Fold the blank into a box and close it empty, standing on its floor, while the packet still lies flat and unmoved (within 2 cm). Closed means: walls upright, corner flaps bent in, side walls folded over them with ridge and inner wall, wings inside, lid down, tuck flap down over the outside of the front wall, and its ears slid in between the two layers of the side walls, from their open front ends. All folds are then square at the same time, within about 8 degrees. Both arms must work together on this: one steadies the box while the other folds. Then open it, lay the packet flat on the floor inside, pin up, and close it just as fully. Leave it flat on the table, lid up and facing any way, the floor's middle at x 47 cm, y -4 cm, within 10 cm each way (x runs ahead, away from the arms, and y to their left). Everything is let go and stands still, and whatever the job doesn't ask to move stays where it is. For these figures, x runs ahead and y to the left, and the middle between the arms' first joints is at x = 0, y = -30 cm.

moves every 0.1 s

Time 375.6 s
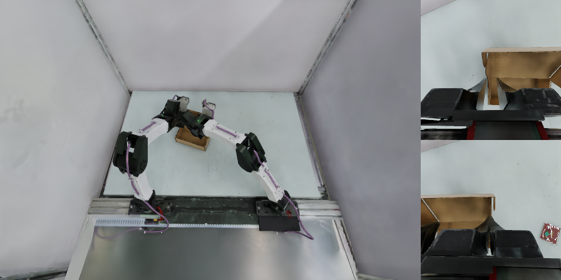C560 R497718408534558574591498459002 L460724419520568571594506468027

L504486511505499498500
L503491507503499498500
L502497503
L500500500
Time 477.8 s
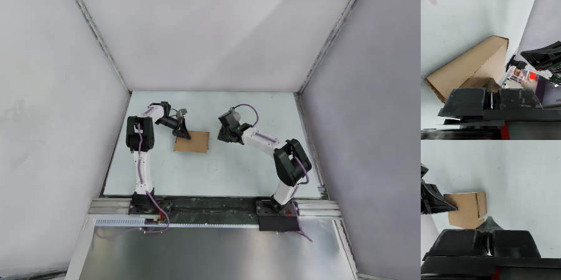C560 R510722392478579557590539482000 L472731396583555491555417494000

R500497502
R500497501
R500497501
R501498501
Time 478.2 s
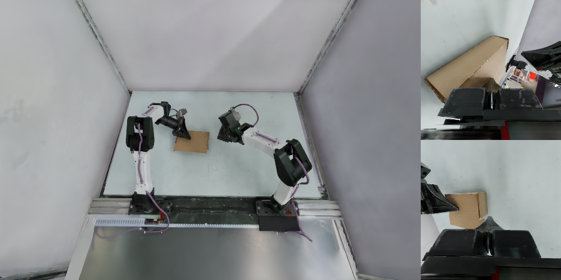C560 R510722392477578558590540482000 L472731396583555491555417494000

hold
hold
hold
hold
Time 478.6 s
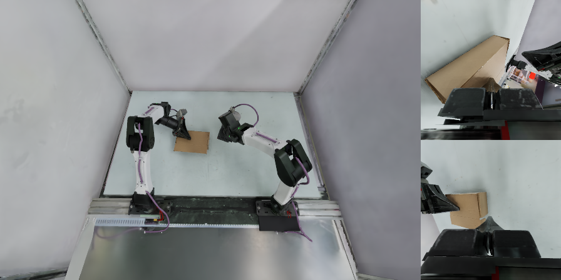C560 R510721392477578558590540482000 L472732396583555490555417494000

hold
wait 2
L495488503505503502500
L490476505509505504500
L486471508531514509540
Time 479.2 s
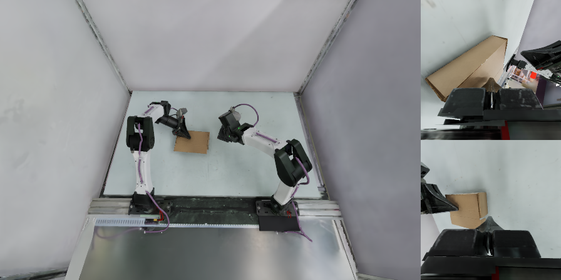C560 R510721392477578558590540482000 L472730396583555490555417492000

L483471509550522514540
R501502498498500499500 L481468504563527518537
R502503495497499498500 L481463505571529519507
R476506513496497499500 L486461508574530520500
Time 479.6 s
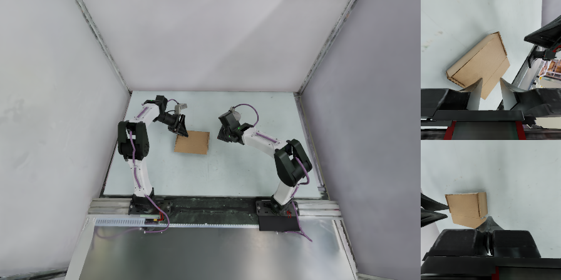C560 R510721392478578558590539482000 L467721394575566504556441442044

R450508531496495499500 L489464511574529521500
R439511539495495500500 L495472510572527521540
R444522531494495500500 L501476508570525520540
R459526519493496500500 L506477505569525520533
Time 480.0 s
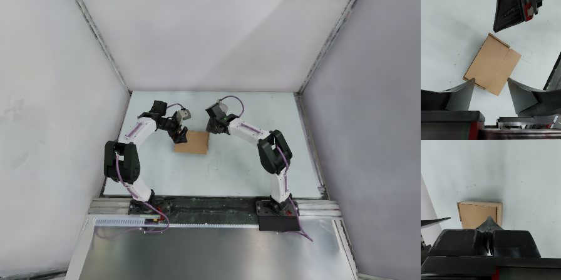C560 R494722405475578557590540485000 L467717389569568526539495408084

R463519521494497502500 L509474505569524519506
R471519516496498503500 L511465508573524518500
R480525507497498502500 L513456510577523516500
R491528495495498500500 L511482503566522515500
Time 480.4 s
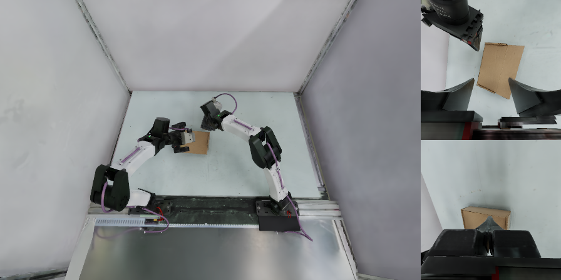C560 R488725411473578557590542486000 L470716383570557543511552415088

R493526494496498500500 L508509494553520514500
R494528493495498499500 L503512498536512511500
R495531492495498499500 L502498506525506507500
R495528493495498499500 L503476517521501502500
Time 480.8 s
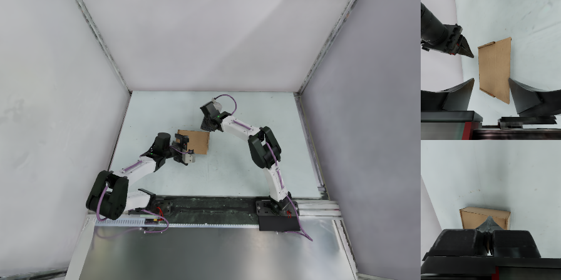C560 R487727411473578557590542486000 L471725377572552546493571430088

R495525493495498499500 L502476517516499500500
R494522494495498499500 L501482512512498500500
R494520494495498500500 L500486510509498501500
R494520494496498500500 L500489507507498501500
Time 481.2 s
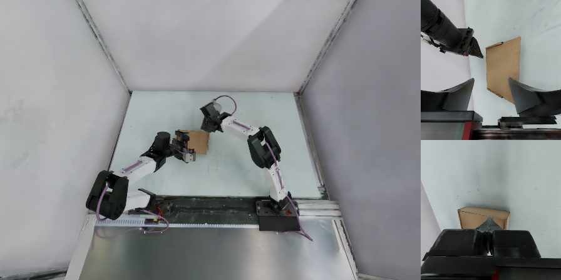C560 R488728410473578556590541486000 L472721381572547551492578438088

R494519494496498500500 L499492504505499501500
R495517495496499499500 L499494502503499500500
R497513495497499499500 L499496501
R499506497
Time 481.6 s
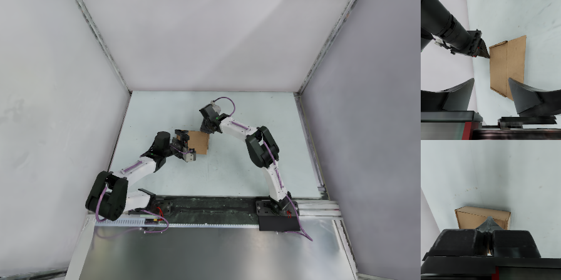C560 R486731410472579554590541486000 L472719382571545553493581441088

R500506497
R500506497 L500502498
R500506497 L500502498
R500506497 L500502498
R501505497 L500502499
R501505498 L500503499
R501505497 L500503499
R501505497 L500503499
R501505497 L500503499
R501505497 L500503499
R501505497 L500503499
R501505497 L500502499
R501505497 L500502499
R501505497
R501505497
R501505497
R501505497 L502508501501500499500
R501505497 L503514503502499499500
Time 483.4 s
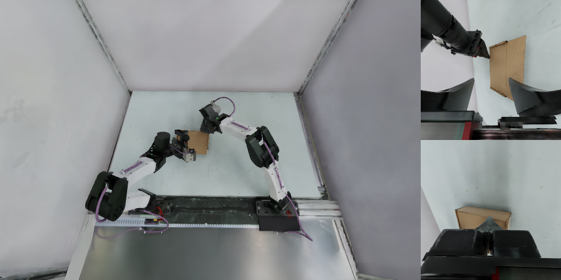C560 R486732410472579555590541486000 L471720382571546553493581441088

R501505497 L503514504503499498500
R501505497 L503509505503500498500
R501505497 L503500506504499498500
R501505497 L503496506504499498500
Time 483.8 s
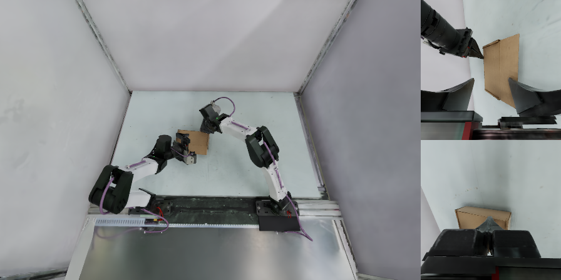C560 R486732410472579555590541486000 L472726381571546553492580441088

R501505497 L502500505503499498500
R501505498 L502503504
R501505497 L501504504501499499500
R501505497 L501504503500499499500
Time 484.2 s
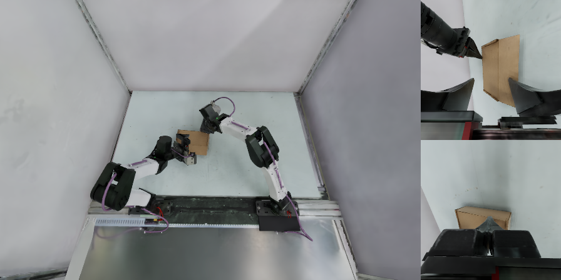C560 R486732410472579555590541486000 L472728382571546553492580441088

R501505497 L501503504
R501505497 L501502503500499499500
R501505497 L500501503
R501505497 L500498503
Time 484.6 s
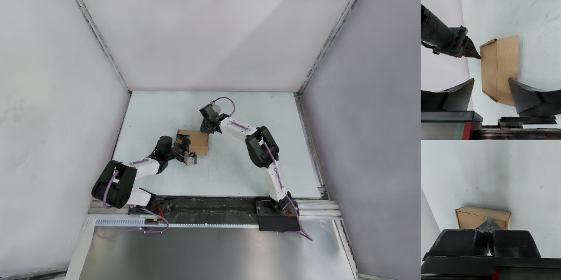C560 R486732410472579555590541486000 L472729382571546553492580440088

R501505497 L501497503
R501505497 L501497503
R501505497 L500497503
R501505497 L500497503
R501505497 L500498503
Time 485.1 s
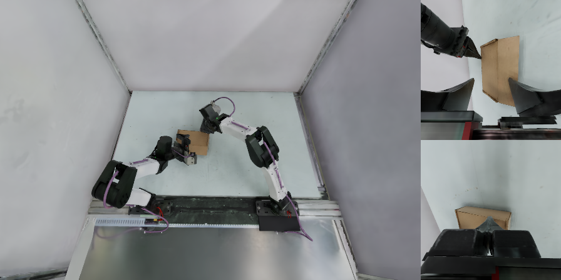C560 R486732410472579555590541486000 L472729382571546553493580441088

R501505497 L500498502
R501505497 L500499502
R501505497 L500498501
R501505497 L500498501
R501505497
R501505497
R501505497 L501500504502500500500
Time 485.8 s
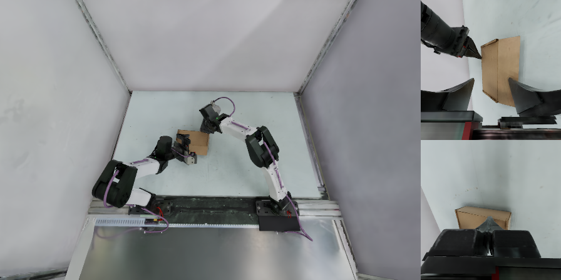C560 R486732410472579555590541486000 L472729382572545553493580441088

R501505497 L501501507
R501505497 L501504508
R501505497 L501505508
R501505497 L501501508
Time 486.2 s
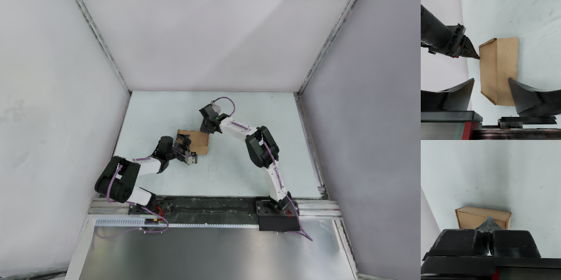C560 R486732410472579555590541486000 L472731383571546553493580440088

R501505497 L501499508
R501505497 L501498509
R501505497 L501499510502501500500
R501505497 L501499510
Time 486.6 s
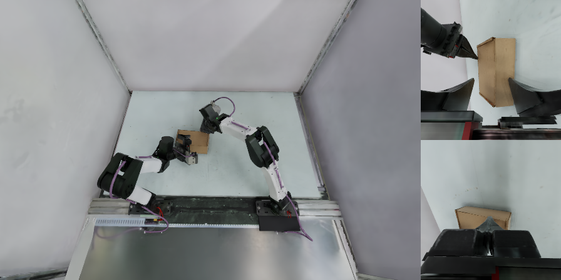C560 R486732410472579555590541486000 L473733384571546553493579440088

R501505497 L501496509
R501505497 L501493509
R501505497 L501492508503501500500
R501505497 L502492507503501500500
